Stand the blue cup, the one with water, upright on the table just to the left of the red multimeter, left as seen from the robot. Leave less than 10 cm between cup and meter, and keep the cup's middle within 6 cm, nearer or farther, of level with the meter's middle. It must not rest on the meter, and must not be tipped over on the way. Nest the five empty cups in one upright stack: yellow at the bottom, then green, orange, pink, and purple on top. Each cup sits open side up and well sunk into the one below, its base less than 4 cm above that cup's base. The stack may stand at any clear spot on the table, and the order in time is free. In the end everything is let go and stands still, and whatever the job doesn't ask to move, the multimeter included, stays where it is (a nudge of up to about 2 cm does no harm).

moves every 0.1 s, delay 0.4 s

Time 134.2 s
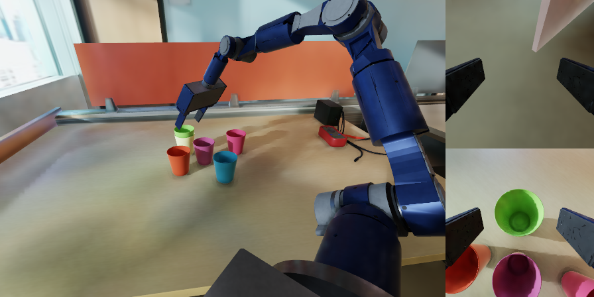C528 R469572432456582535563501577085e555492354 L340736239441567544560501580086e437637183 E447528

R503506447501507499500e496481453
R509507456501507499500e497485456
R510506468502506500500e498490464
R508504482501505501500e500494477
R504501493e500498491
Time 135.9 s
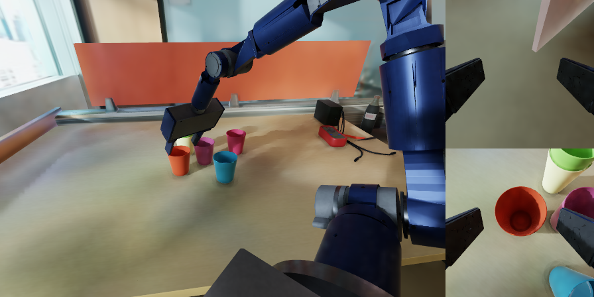C528 R468579399462582543576501565085e550481329 L340736239441567544560501580086e437637183 E447528

R498505502
R498504502
R498503502
R498503502
R498503502
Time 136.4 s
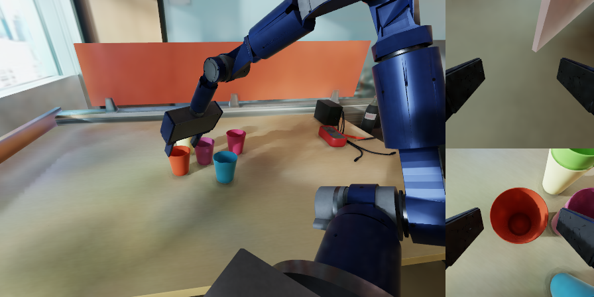C528 R467582401462582543576501565085e548482332 L340736239441567544560501580086e437637183 E447528

R499503502
R499503502
R498503501
R498503501
R498503502
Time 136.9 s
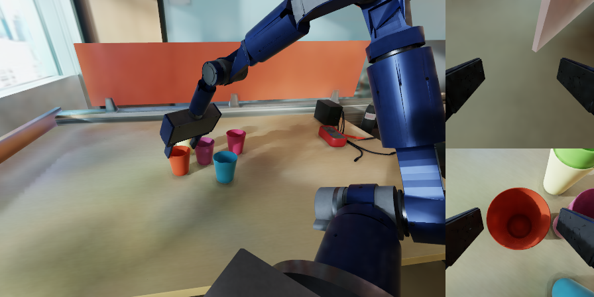C528 R466583402462582543576501565085e546483333 L340736239441567544560501580086e437637183 E447528

R498503502
R498503502
hold
hold
hold
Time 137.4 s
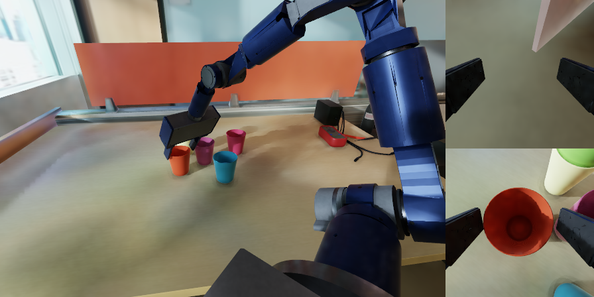C528 R465585403462582543576501565085e545483335 L340736239441567544560501580086e437637183 E447528

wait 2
R500500500500500499495
R500500500500500499495
R501500500500500500492
R500500500500500500492
R500499500500500500492
R500499500500500500492
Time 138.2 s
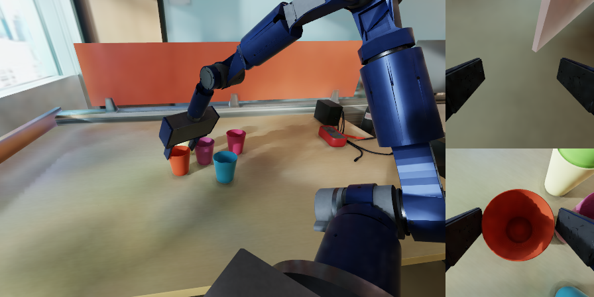C528 R465585404463582543576501565081e544484335 L340736239441567544560501580086e437637183 E447528

R500500500500500500495
R500500499500500500506
R500494500
R500487500
R500486500
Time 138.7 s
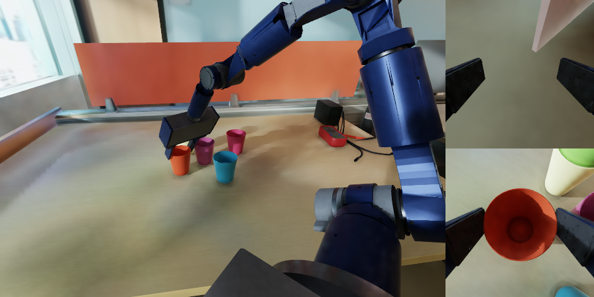C528 R465586404463582543576501565076e545484335 L340736239441567544560501580086e437637183 E447528

R500486500
R500486500
R499486500
R500486499
R500485499
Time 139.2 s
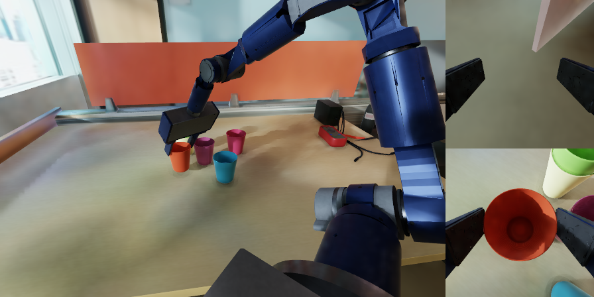C528 R465581404463583542576501565076e546483334 L340736239441567544560501580086e437637183 E447528

R499490500
R500490500
R500487500
R499486500
R500486499
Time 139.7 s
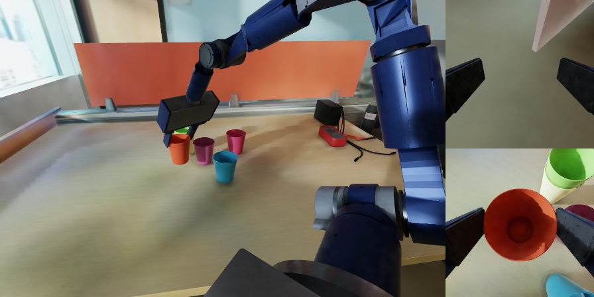C528 R465574404463582543576501565076e548482331 L340736239441567544560501580086e437637183 E447528

R500486500
R499486500
R500486499
R500486500
R500490500
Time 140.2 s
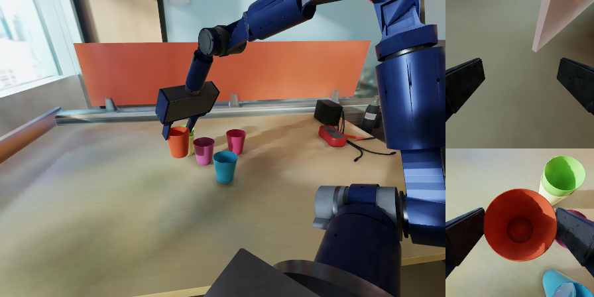C528 R465567404463583542576501565076e549481330 L340736239441567544560501580086e437637183 E447528

R500490499
R500487499
R499486500
R499490500
R500496500
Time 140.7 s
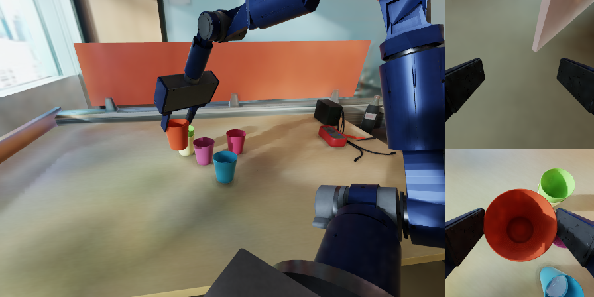C528 R465560404463583542576501565076e550481328 L340736239441567544560501580086e437637183 E447528

hold
hold
hold
R498498507e498501505
R495495524500499500500e493505520
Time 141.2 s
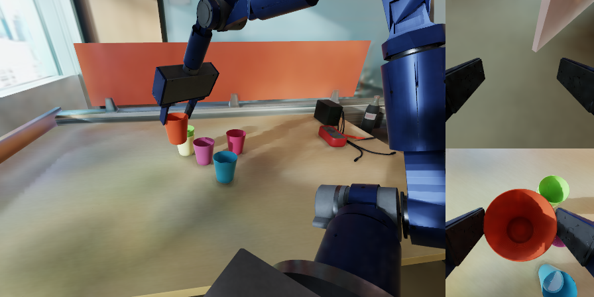C528 R465556404463582543576501565076e550482330 L340736239441567544560501580086e437637183 E447528

R494494545e489511535
R497496559e486517544
R503500563e487520545
R508503556e490519537
R507504536e494513523
R504502513e499505509
R501502502
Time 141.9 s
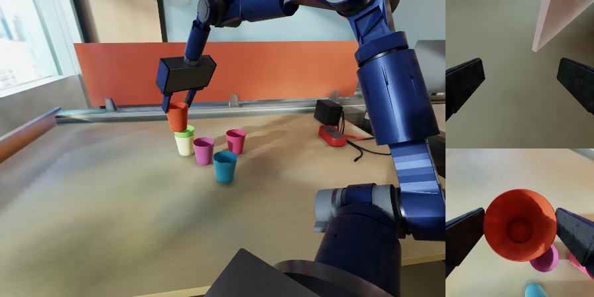C528 R463553428462582543575500566076e546486343 L340736239441567544560501580086e437637183 E447528

hold
hold
hold
R500506499
R499512499
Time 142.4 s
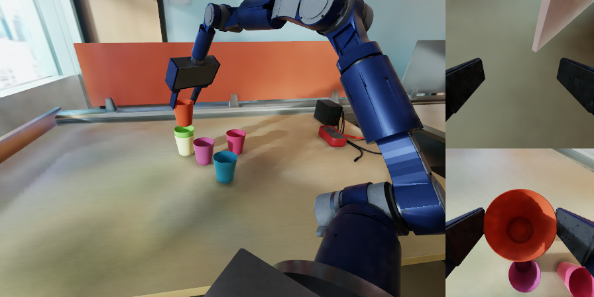C528 R465555437462582542575501566076e543491351 L340736239441567544560501580086e437637183 E447528

R500508500
R500508500
R500512500
R500513500
R500514501
R500514501
R500513500
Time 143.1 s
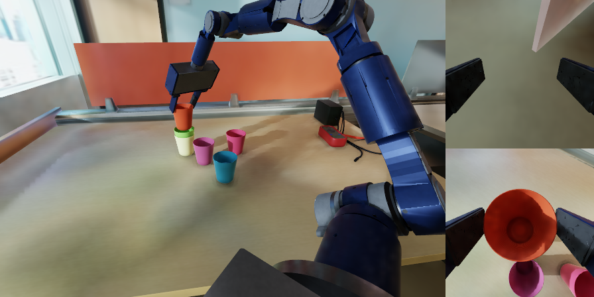C528 R464560436462582542575501566076e544491352 L340736239441567544560501580086e437637183 E447528

R500513500
R501514500
R501509500
R500508500
R500510500
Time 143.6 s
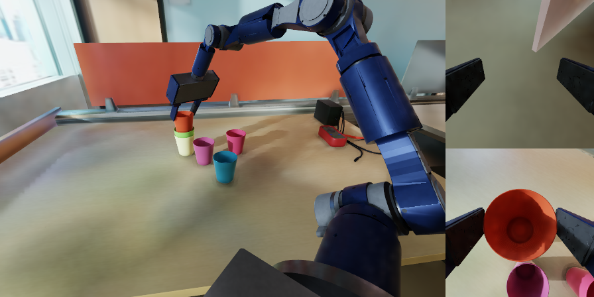C528 R464567436462582542575501566076e544492353 L340736239441567544560501580086e437637183 E447528

R500511500
R500510501
R500507501
R500502500500501500514
R500500500500501500510
